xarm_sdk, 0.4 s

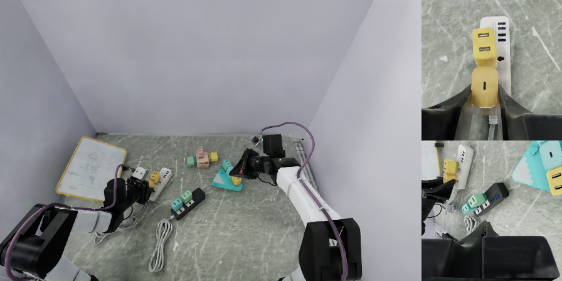R 384 -149 194, 47 64 -61, 7 -72 -69, 0. L 390 199 57, 84 -36 -40, -40 -92 0, 28. Camera -61 -64 864, 67 0 -74, 1 -100 1
right.set_servo_cartesian([384.1, -148.6, 194.4, -131.5, -22.7, -17.7])
right.set_gripper_position(0)
left.set_servo_cartesian([390.0, 199.2, 56.9, -179.6, -66.3, -23.7])
left.set_gripper_position(255)

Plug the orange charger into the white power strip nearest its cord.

right.set_servo_cartesian([384.0, -148.5, 194.2, -131.6, -22.6, -17.7])
left.set_servo_cartesian([391.2, 198.9, 59.0, -180.2, -66.4, -23.1])
left.set_gripper_position(529)
